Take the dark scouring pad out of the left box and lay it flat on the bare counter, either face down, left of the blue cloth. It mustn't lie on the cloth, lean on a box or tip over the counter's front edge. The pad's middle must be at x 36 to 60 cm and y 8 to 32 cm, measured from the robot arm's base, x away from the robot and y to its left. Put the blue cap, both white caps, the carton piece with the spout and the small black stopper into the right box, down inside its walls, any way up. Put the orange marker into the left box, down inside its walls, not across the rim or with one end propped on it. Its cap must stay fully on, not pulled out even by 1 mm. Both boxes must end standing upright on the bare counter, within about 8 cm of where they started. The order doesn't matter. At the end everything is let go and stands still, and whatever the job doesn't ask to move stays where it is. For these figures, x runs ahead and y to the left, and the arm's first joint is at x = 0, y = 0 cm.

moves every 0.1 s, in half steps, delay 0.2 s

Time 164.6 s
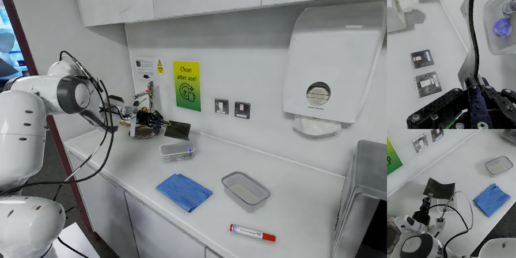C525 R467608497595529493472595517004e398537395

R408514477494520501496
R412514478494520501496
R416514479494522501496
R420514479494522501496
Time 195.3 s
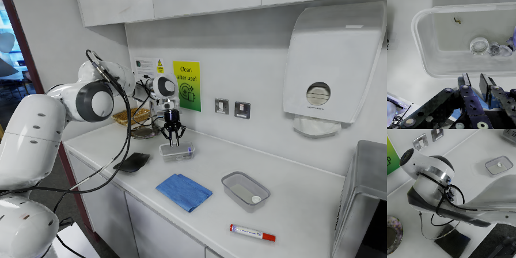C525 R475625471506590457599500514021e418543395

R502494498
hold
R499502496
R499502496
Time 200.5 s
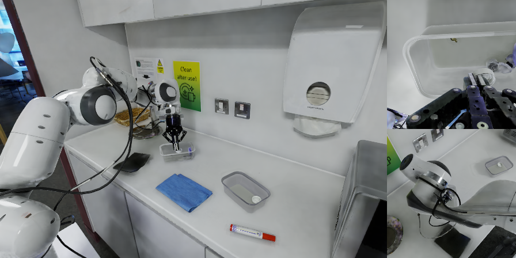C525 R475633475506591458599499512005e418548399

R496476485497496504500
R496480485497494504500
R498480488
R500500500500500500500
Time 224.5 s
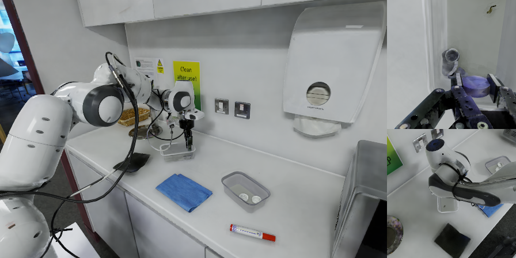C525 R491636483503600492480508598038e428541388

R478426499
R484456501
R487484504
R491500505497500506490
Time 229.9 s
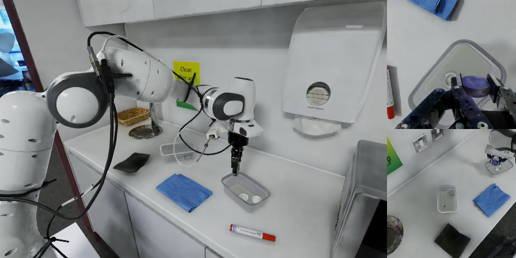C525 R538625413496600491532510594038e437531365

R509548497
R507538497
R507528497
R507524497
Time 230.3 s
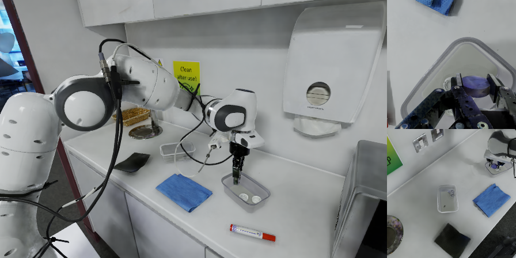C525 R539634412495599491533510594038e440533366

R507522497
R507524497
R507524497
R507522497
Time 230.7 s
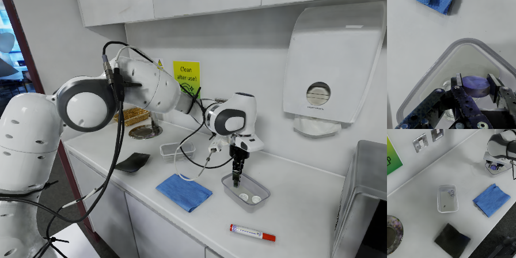C525 R539637412495599491533510594038e440534366

R506520499
R506514499
R506510499
R506508499503496496514
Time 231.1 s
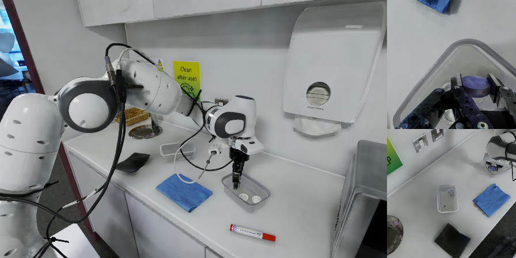C525 R539639412495599491533510594038e441534367

R506506499503496496510
R505506497502496498510
R503504496
hold
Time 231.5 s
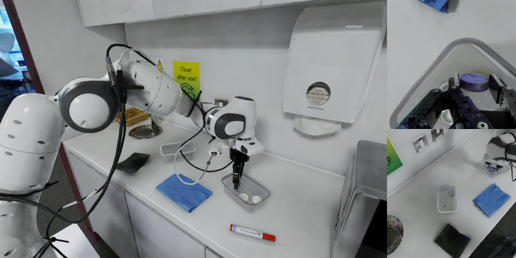C525 R540640413496600492532509594046e441535367

hold
hold
hold
hold
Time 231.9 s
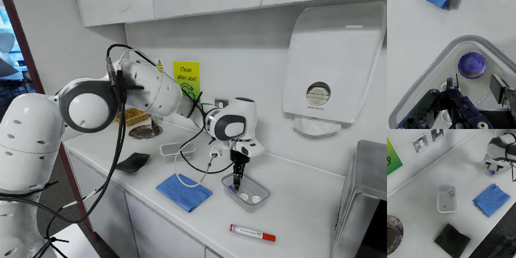C525 R540640412497600492531508595048e441534367

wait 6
R498468500
R498438500
R491406507
R482384513
R460406534
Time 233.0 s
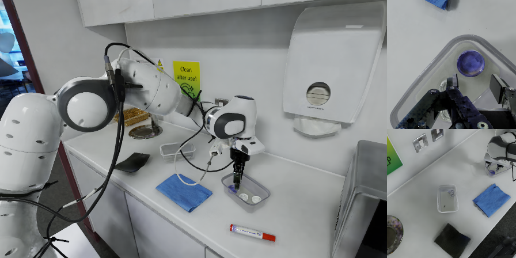C525 R540639412497600493531508595048e440534367

R445436550496498501500
R436466561
R429488566493502503488
R427500563494502501488
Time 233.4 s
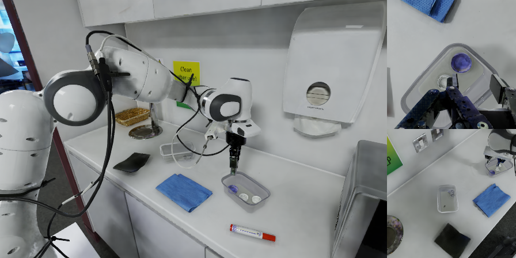C525 R536624418498600494529507596048e435530366

R426502559494502501492
R426498555494502501500
R429496553494502499500
R429494553494504499500
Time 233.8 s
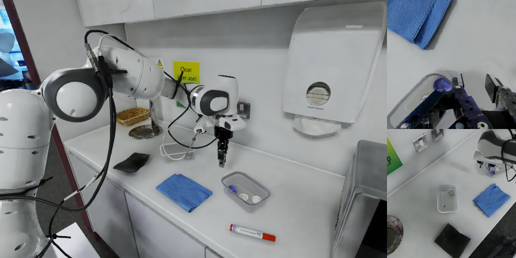C525 R526624431496600493526507596036e432529368

R429494553494504497500
R431494554492502497500
R431494554492502497500
R433496554492502497500
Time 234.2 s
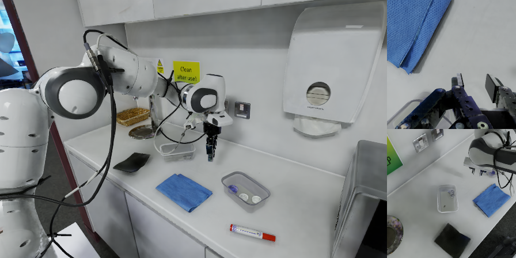C525 R515625442495600494525507597037e429529371

R435496552492502497500
R435496550490502496500
R437496551490502496500
R439496553491502494500
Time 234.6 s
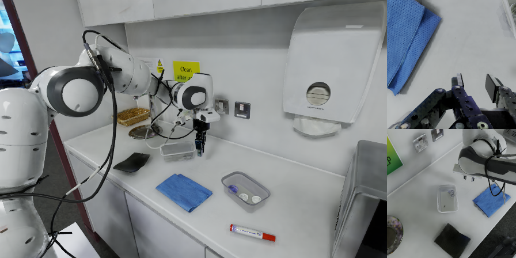C525 R504625453495600494523507597037e426529374

R442496558491502494500
R444496560491502494500
R450498559490502496500
R461500553492504497500
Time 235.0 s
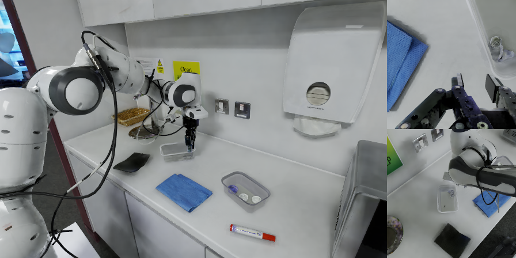C525 R494625461495600493522508597037e424529376

R473502544492504497500
R484502538493504495500
R489500531491504494500
R492500525491504494500
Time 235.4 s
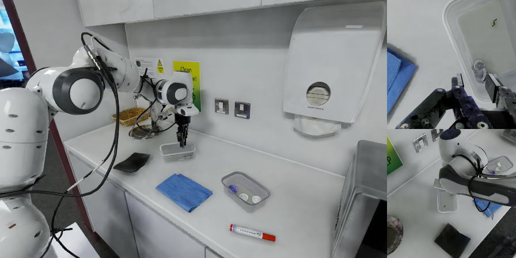C525 R484625470495600493520508598037e421530379

R497500522492504497500
R499500518492506497500
R501500516493506495500
R499500516493506495500
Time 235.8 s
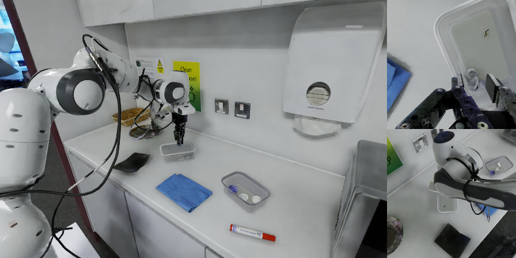C525 R481625474495600492519508598037e421531381

R497500518493504495500
R500498514493504495500
R505498509493504495500
R509498506492506497500
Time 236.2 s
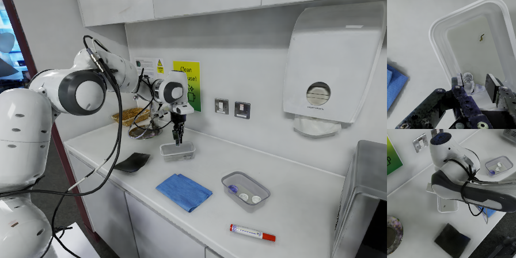C525 R479625476495600492519508598037e421531382

R512498502492506497500
R512500502492506497500
R512500502493506495500
R510500502494504497500
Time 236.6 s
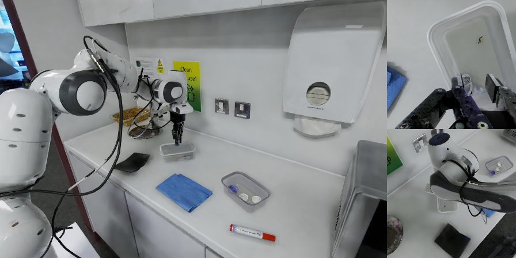C525 R479625477495600492519509598037e421532382

R508500503
R506500501
hold
hold
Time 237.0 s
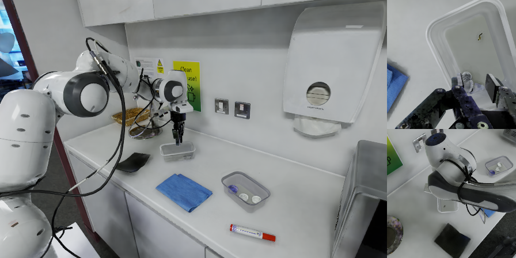C525 R480625477497599489521511597037e422533383

hold
R496498499
R496498499
hold
hold
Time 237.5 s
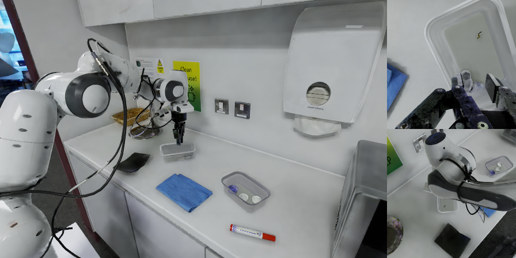C525 R480625478497599489522511597037e423534384

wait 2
R498526498
R498552498
R498578498
R500590500
R502578502
R502562502
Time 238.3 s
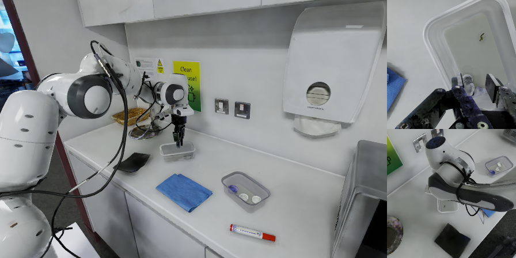C525 R480631477496599488521512597037e423535385

R502550502
R502534502
R502526502
R502518502
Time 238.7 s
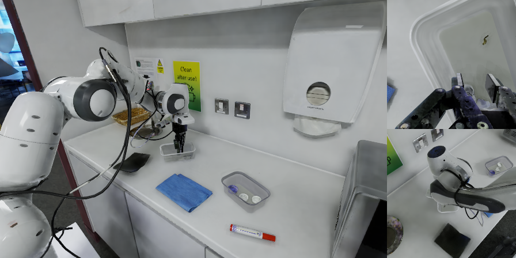C525 R480640477495599488521513597037e424537387

R502512502
R500510500
R500510500
R509508497
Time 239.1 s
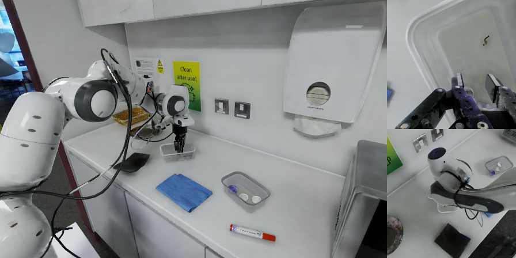C525 R480642477496599488521513597037e425538387

R515504494
R521500493
R521498495
R523498498
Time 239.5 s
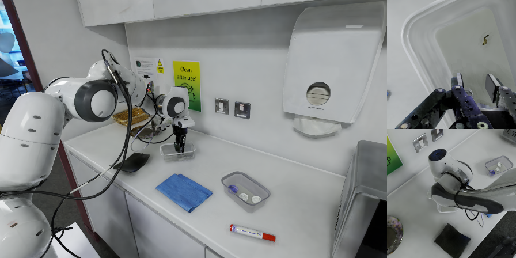C525 R480643477496599489521512597037e425538387

R524498502
R525498506
R527498508
R525500510
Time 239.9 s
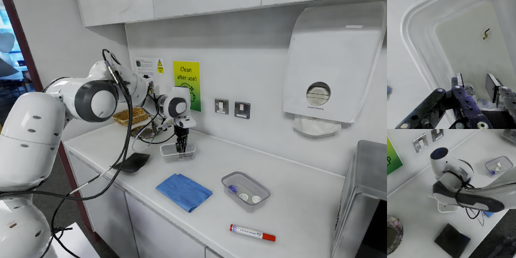C525 R482643476496599489522512597037e425538387

R519500509
R515500506
R513500506
R513500506
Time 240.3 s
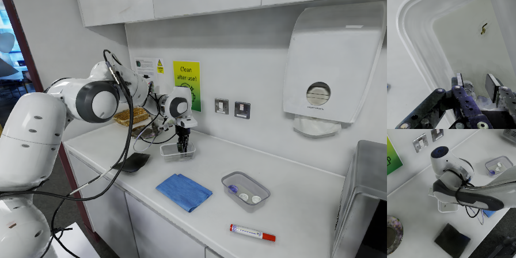C525 R484643477497599489523511597037e426538387

R513498506
R511500506
R508500503
hold
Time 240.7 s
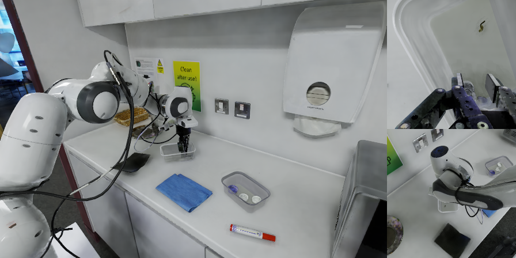C525 R485643477497599490523510597037e426539387

hold
R496498497
R496498499
R496498499
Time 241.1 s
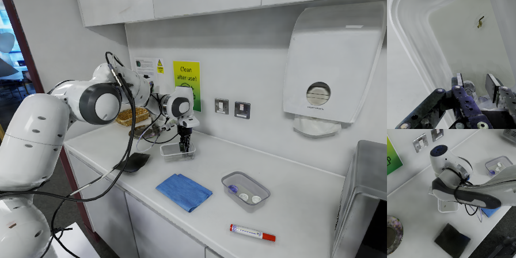C525 R486643478497599489521511597037e427540388

R496498499
R496500499
R496500499
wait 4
R504500501
R508498501
R510498502
R514498504
R515500508
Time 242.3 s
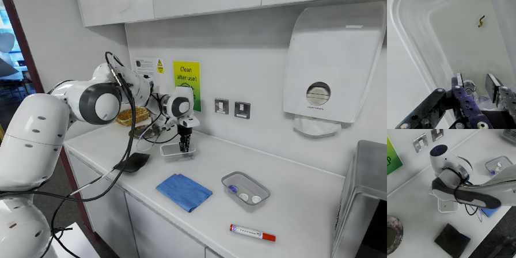C525 R486643477497599489521511597037e427540388

R511502508
R509504509
R505504507
R505504507
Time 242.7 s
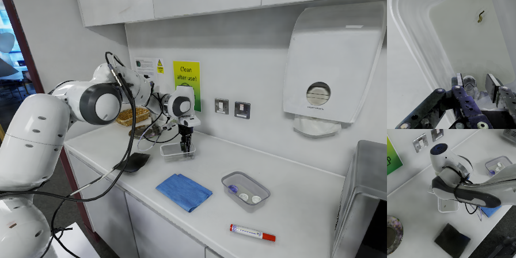C525 R488642477497599489522512597037e427541388

R503502507
R503502507
R503502507
R503502505
hold
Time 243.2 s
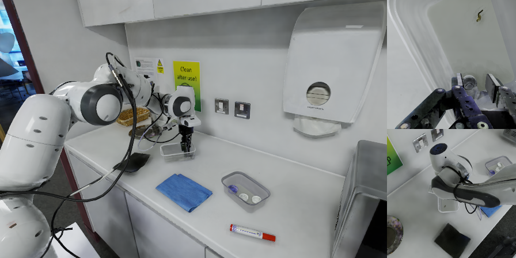C525 R488643478497599489521512597037e428541389

hold
hold
hold
R496498499
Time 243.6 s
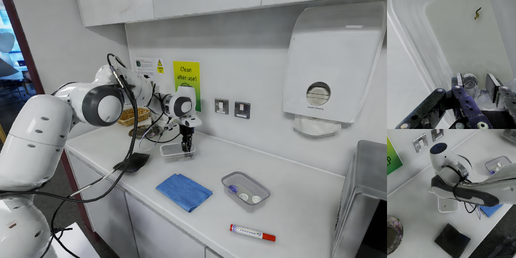C525 R489643478497599489521511597037e428542389

R496500499
hold
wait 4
R498500498500500498463
R498500498498500498463
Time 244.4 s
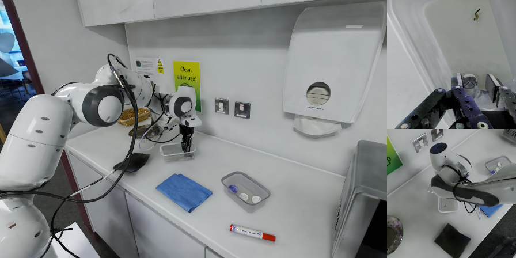C525 R488643478497599489521511597037e428542389

R498500498498500498466
R500500498498500498477
R500500498498500498479
R500500498498500498479
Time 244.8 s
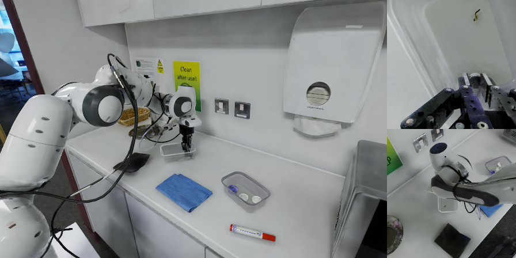C525 R488643478496599489521511597020e428542389

R500500498498500498479
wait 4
R501494496
R500488498
R498476498
R498464500
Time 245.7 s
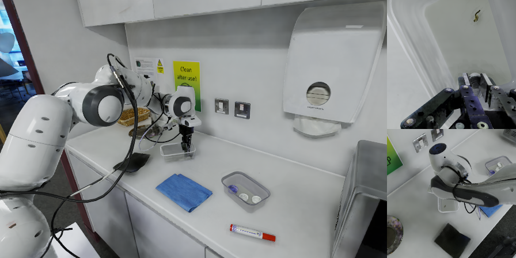C525 R488643479497599489521511597020e428542389

R496442501
R495424503
R493408507
R493400509
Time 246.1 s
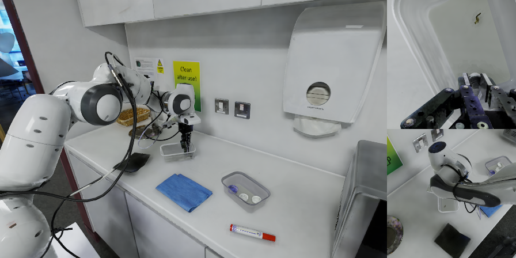C525 R487639478497599488520512597020e427541388

R495426507
R497454506
R501482506
R501494504
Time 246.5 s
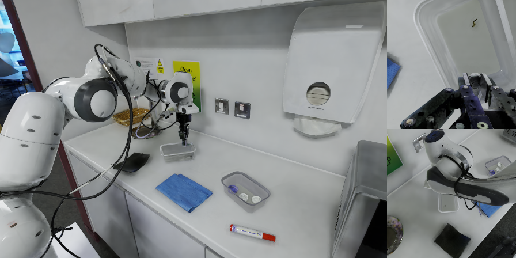C525 R486627479498599488520512597020e425538386

R503498507
R503498507
R503498507
R503498507
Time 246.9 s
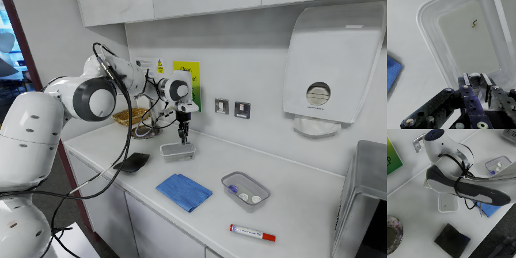C525 R486626479498599488521512597020e425537386

R503498507
R503500505
R501502504
R502504502
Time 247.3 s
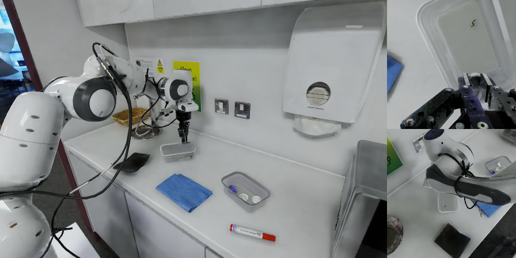C525 R486625479498599488521512597020e425537386

hold
hold
hold
hold
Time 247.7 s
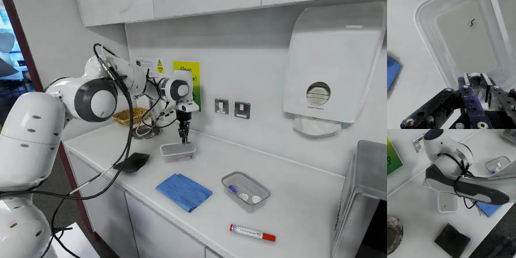C525 R486625479498599488521512597020e425538387

hold
R516498476
R534498451
R536498449
R543496432
R543494420
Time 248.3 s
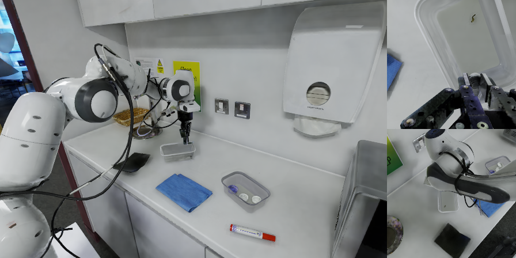C525 R489625478497599488523512597020e426538386

R547492410502494500490
R532492426502494500490
R532492426504494499490
R534494424504492499490
